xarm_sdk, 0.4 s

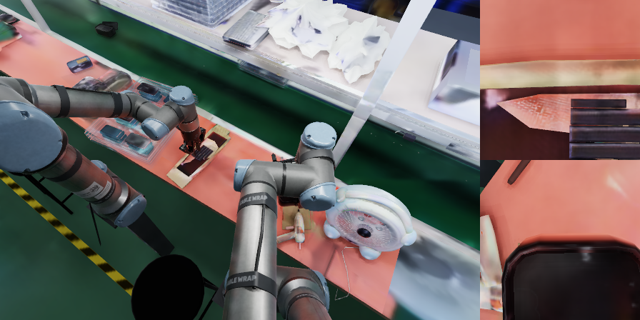R 315 -304 182, 0 0 -100, 78 62 0, 69. L 338 147 70, 0 0 -100, 100 -7 0, 28. Camera -85 -344 944, 46 29 -84, 53 -85 -1
right.set_servo_cartesian([315.4, -304.4, 181.7, 180.0, 0.0, 128.5])
right.set_gripper_position(674)
left.set_servo_cartesian([337.7, 147.2, 69.9, -179.9, 0.2, 86.1])
left.set_gripper_position(270)

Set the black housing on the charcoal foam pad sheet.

right.set_servo_cartesian([315.5, -304.3, 181.8, 180.0, -0.1, 128.6])
right.set_gripper_position(286)
left.set_servo_cartesian([360.0, 206.9, 86.3, -179.9, 0.2, 86.1])
left.set_gripper_position(274)
